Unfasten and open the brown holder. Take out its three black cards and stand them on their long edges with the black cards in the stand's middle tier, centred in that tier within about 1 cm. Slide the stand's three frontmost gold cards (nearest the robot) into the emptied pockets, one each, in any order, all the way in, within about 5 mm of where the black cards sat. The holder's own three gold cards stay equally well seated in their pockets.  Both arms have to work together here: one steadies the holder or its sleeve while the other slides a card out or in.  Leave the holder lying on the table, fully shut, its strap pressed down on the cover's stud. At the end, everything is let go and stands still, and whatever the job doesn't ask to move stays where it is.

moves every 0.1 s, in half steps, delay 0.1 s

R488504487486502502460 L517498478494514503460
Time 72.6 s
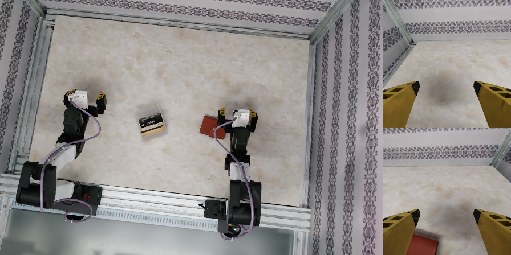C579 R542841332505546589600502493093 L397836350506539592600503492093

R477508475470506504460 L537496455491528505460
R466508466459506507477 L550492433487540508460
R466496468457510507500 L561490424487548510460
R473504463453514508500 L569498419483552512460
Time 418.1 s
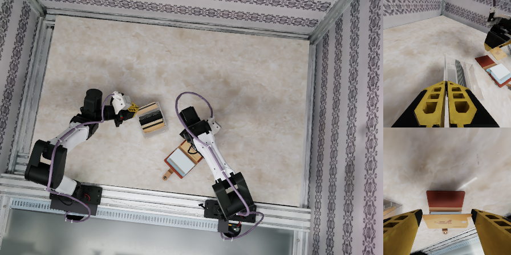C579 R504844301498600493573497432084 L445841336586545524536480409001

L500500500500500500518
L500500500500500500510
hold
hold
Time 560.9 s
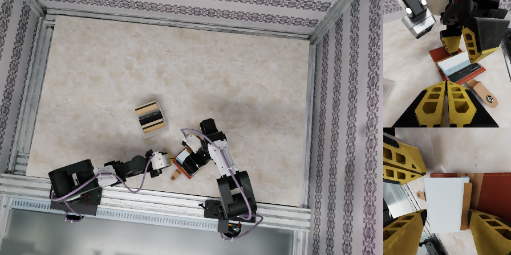C579 R499854282457585471560551561068 L479853289585545527529502404000

L487494490500506496500
L489492489500506496500
L487492492500504496500
L487492492
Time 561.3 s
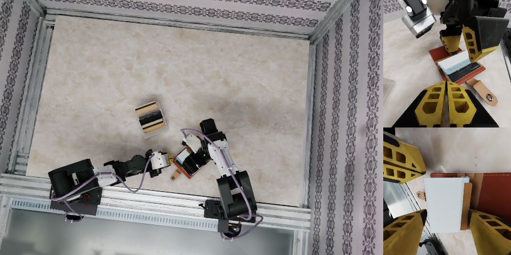C579 R499854282457585471560551561068 L479853288585545526528501404000

L491490493
L498486496501502494500
L502488500
L500496500
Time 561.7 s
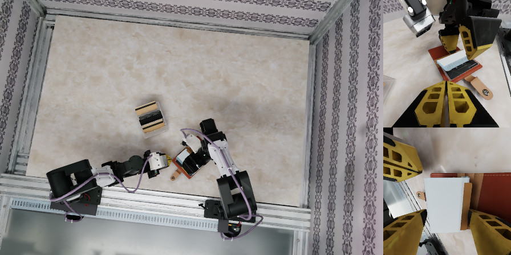C579 R499854282457585471560551561068 L478852288586544525527501404000

hold
hold
hold
hold
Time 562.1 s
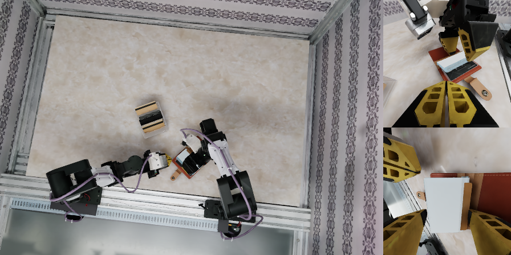C579 R499854282457585471560551561068 L478852288587543525527501404000

L500502502500500502540
L502504504500500502540
L502504504500500502534
L505504505500500502511
L507504505500500502505
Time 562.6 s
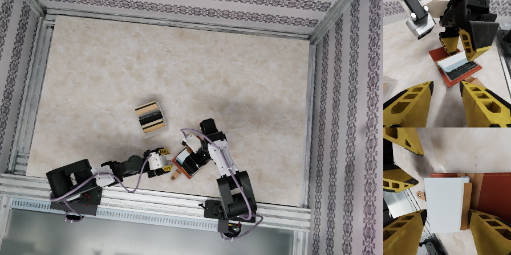C579 R499854282457585471560551561068 L477852288587543525527501404047

L509504505
L513504507
L519506510
L524506513
L526510515
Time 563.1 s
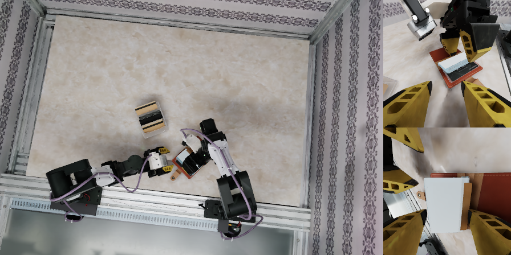C579 R499854282457585471560551561068 L478851289587542525527501404050

L522518512
L519524510497500506500
L519522510497502506500
L517522508497502504500
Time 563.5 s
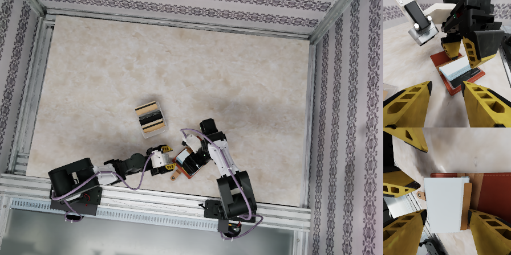C579 R499854282457585471560551561068 L481850290588541526527502404050

L513522507497500506500
L510522503497500506500
L510518503
L510518503
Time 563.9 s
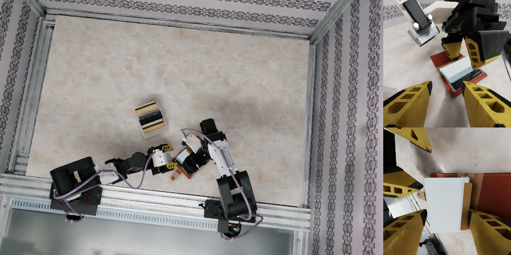C579 R499854282457585471560551561068 L482851291588541525527501404050

L508520501497500506500
L506516501
L502514500
L500512498
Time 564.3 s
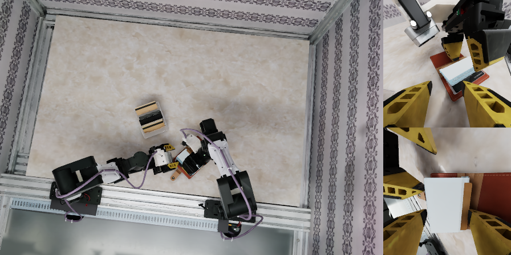C579 R499854282457585471560551561068 L483851291587541525527501404050

L500512498
L500512498
L500512498
L500512498
L494510497
L487510493
L485508494
L483512492
L481514490
L478520488
L478524488
L479522490
L485512492
L487502493
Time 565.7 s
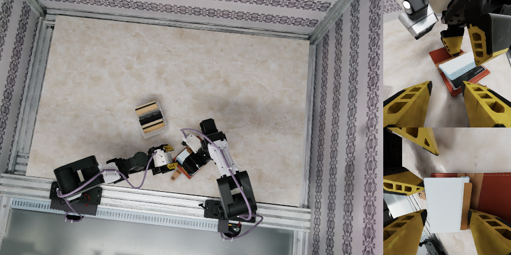C579 R499854282457585471560551561068 L481854291586544525527501404050

L489502493
L489502495
L492498497
L496494500
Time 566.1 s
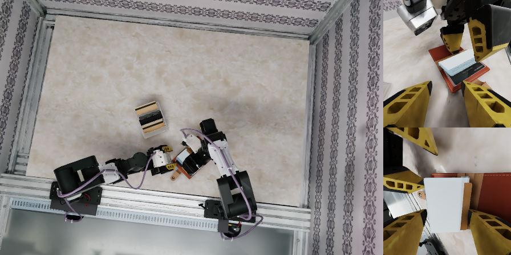C579 R499854282457585471560551561068 L480855290586545524527501404050

L500494500
L500494500
L500496502
L500498502
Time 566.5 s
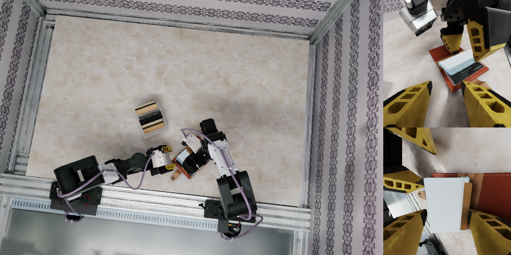C579 R499854282457585471560551561068 L480855290586544525527501404050

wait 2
L504498503
L509500505
L513500508
L517500510
L522500512
L522502513
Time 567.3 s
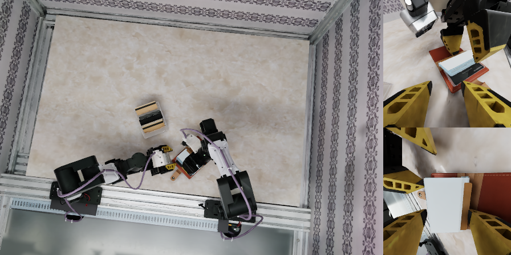C579 R499854282457585471560551561068 L481854290587543525527501404050

L522506513
L520510514
L516510512
L511506511
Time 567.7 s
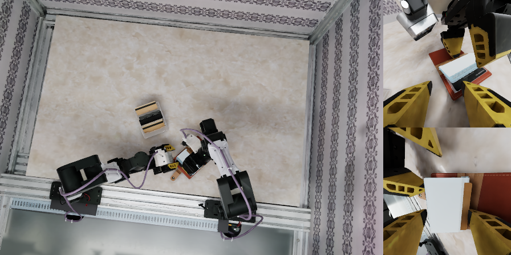C579 R499854282457585471560551561068 L483855291587543525527501404050

L509504509
L509504509
L509504509
L509504509
L505506505
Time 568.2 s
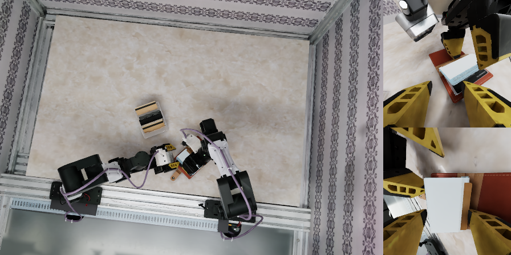C579 R499854282457585471560551561068 L484855292587543525527501404050

L502506504
hold
hold
hold
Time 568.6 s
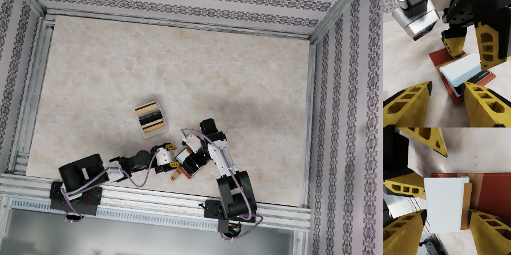C579 R499854282457585471560551561068 L484855292587544525527501404050

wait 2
L502500502
R500498500 L506500503
R500496500 L509500505
R498494500 L509498505
R500494500 L506496503
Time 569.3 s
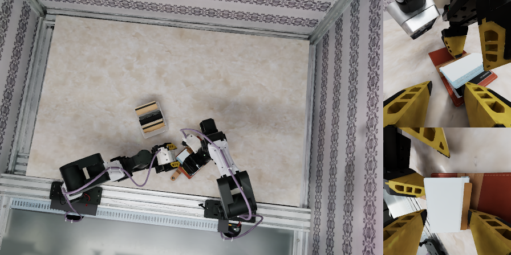C579 R499853282457585471560551561068 L485856293586545524527500404050

R498494500 L504494503
R497496504 L505494505
R497496508 L505494505
R495496511506500503500 L503492506
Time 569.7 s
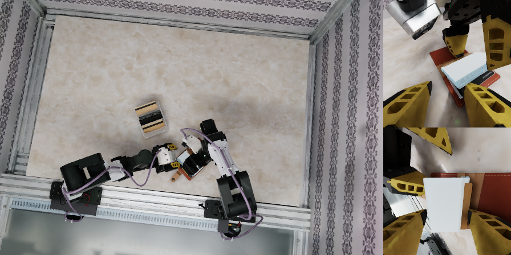C579 R500853280457585469561552559068 L485856292586545523526500403050

R495496513508500503500 L503492506
R495496513508500503500 L503492506
R495496513506500503500 L503492506
R495498513506500503500 L503492506
R495496511506500503500 L503492506
R495496511506500503500 L502492504
R495498511506500503500 L502494504
R495498511506500501500 L502494504
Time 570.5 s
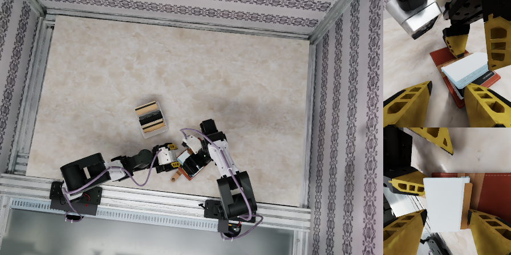C579 R500853280457585469561552559068 L485856292586545523526500403050

R497500508 L502496502
R497500506 L502494500
R498500504 L502496498
L502496498
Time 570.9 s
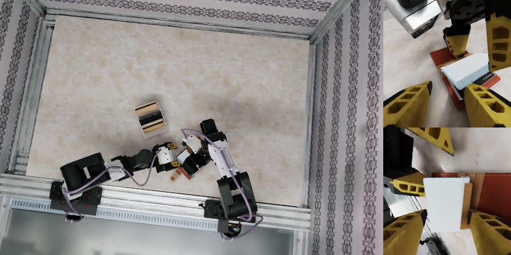C579 R500853281457585471561552560068 L485856293586545524527501404050

L502496498
L502496496
L502498496
L502498496
L502498496
L502498496
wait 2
R500500500500500500514
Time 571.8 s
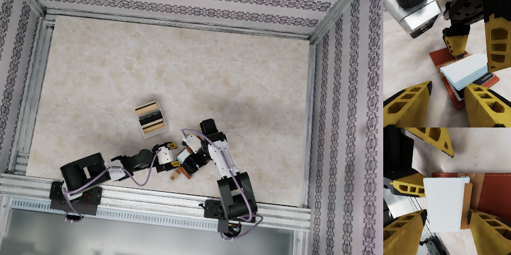C579 R499853282457585471561551561068 L485856293586544525527501404050

R500500500500500500512
R500500500500500500506
L496510498
L494512499
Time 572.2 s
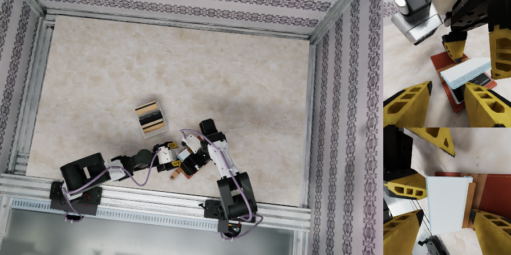C579 R499853281457585471560551561080 L486854294587541525527501404050

L494512499
L494512497
L494512497
L494512497
L494512499
L496510498
L498506498
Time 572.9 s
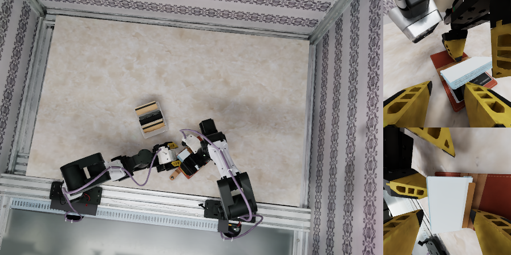C579 R499853281457585471560551561080 L486855293587543525527501404050

L498504498
hold
hold
hold
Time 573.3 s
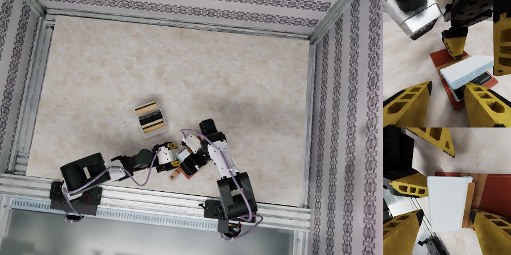C579 R499853281457585471560551561080 L485856293586544525527501404050

R504492502
R508484503
R517466508
R526450511
R535436508498496498500
R542432497496490497500
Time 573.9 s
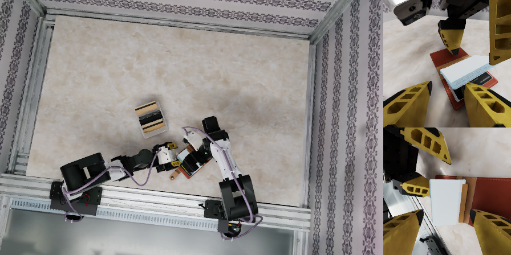C579 R501848285455586475561550562080 L485856293586544525527501404050

R547452474501476490500
R551472456506464485500
R556488443512454480500
R560494444515452478500
